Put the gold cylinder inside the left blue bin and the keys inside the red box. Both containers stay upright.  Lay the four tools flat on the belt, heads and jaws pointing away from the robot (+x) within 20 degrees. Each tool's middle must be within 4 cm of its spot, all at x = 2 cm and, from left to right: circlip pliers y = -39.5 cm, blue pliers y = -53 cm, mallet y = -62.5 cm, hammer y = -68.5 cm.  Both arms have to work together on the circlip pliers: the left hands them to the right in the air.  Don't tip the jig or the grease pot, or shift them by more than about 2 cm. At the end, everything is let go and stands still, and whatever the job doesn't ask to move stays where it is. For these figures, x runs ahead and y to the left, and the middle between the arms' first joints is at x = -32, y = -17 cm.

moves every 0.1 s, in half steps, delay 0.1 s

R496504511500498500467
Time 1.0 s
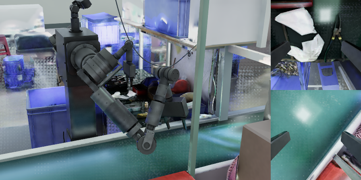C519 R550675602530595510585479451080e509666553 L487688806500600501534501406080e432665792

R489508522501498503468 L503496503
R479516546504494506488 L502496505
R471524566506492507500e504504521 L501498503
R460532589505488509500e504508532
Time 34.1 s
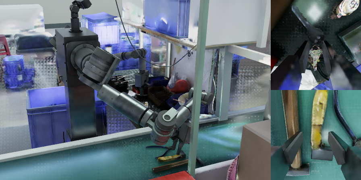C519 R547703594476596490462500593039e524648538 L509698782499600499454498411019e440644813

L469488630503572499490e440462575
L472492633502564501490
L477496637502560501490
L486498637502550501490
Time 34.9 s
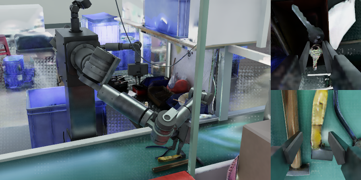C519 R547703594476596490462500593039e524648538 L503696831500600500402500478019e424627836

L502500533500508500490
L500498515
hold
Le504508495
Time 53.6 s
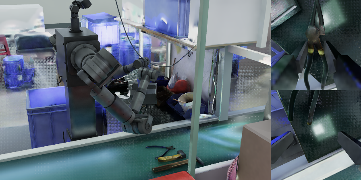C519 R513695697509593536600492497070e492673609 L513701731499600499597501478024e449662758

R482492560503522510500 Le514486546
R487494538502512505500e511484522 L501498509
R495496517501506503500e519490506 L499500502
R503498503
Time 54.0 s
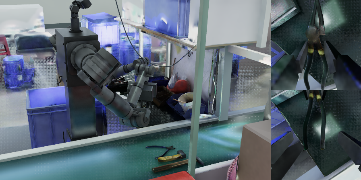C519 R509693711509593536597500478070e488669621 L513701731499600500598501478024e450660762

hold
hold
hold
hold
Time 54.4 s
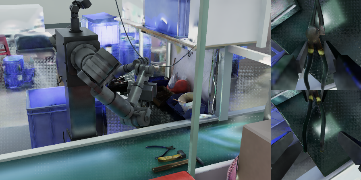C519 R509693711509593536597499478070e489669621 L513701731499600499597501478024e451660763

hold
hold
hold
R501510507
R501520513
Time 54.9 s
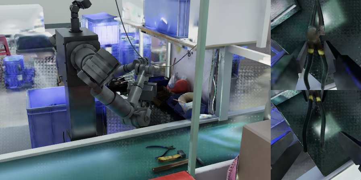C519 R509693711509593536597499478070e489669621 L513701731499600499597501478024e451660763

R501530520
R502538527e516496498
R501530520e524494494
R506518507
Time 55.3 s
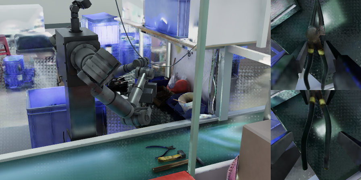C519 R509699716508593537598500478070e489669621 L513701731499600499597501478024e451660763

R503508503500500500460
R500502500500500500460
R500500500500500500460
R500500500500500500460
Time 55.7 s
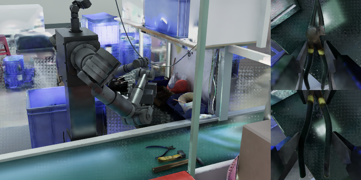C519 R510701717509593536598500478048e491668620 L513701731499600499598501478024e451660763

R500500500500500500460
R500500500500500500460
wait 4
L500500500500500500526
L500500500500500500526
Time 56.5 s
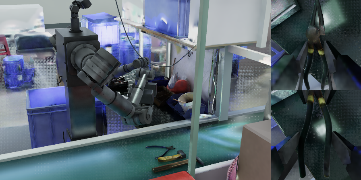C519 R510701717509593536598500478048e491668620 L513701731499600499598501478024e451660763

L500500500500500500516
hold
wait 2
L499488502
L500476504
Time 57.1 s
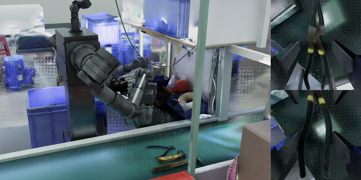C519 R510701717509593536598500478048e491668620 L513700731499600499598501478050e451659764

L500456522501506498500
Re521494496 L497440535501512498500e523468555
R503500488500506500490e523498486 L492450551500518500530e517466576
R510500474499510497490 L488462566503522499530
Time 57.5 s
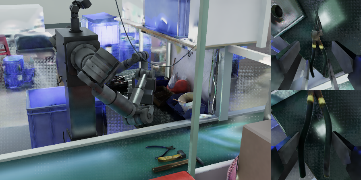C519 R509701717509593537597500477048e492669619 L512691735499600498596500471060e454656769

R506502448500520500490 L490476548503514499509
R506504425499528502490 L495486528501508498500
R511508399500536500490 L497494514e502486533
R514506380500544500490e485538419 L500498506e505484530
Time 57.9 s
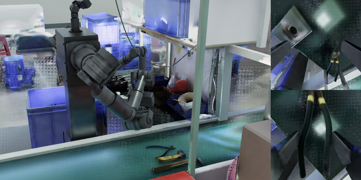C519 R512701704516593534592499460048e491673611 L510686743500600499592500461080e454653778

R511508375501546503490e482534417 L501498507
R514508374500548500490
R512510373500548500490
R511508375500546500490
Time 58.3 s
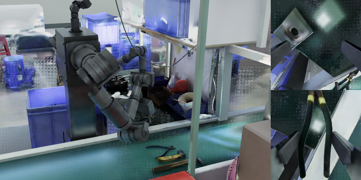C519 R515702677527592527571499430048e486680595 L510686744500600500592500461080e454652781

R510508383500542500490
R509508392500538500490 Le504490512
R500516409499530502490 Le504490512
R492524428501524503490
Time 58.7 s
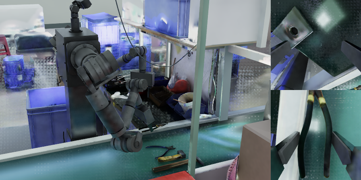C519 R518703655534592518548499412048e480683583 L510686744500600499592500461080e455651782

R483532452502514501490
R474538472
R478528485
R484518491
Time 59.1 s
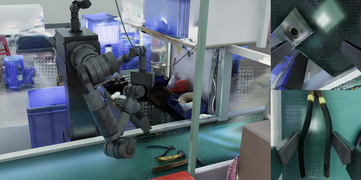C519 R516709644536592514537500407048e472685572 L510686744500600499592500461080e455651783

R492508499499500502532
R495502502499500502532
R496500505502498501522
R496500505
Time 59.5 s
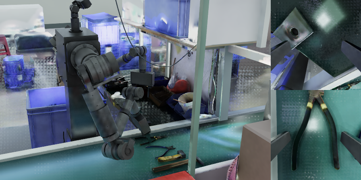C519 R515711642535593513537499407079e470685570 L510686744500600500592500461080e455651783

R497502503
R499500504
hold
hold
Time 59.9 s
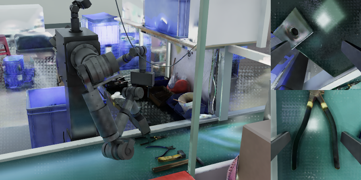C519 R514711642535593514538499407079e471685569 L510686744500600500592500461080e455651783

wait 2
R501490503
R506480502
R520458510499500502500
R531440515498500506500
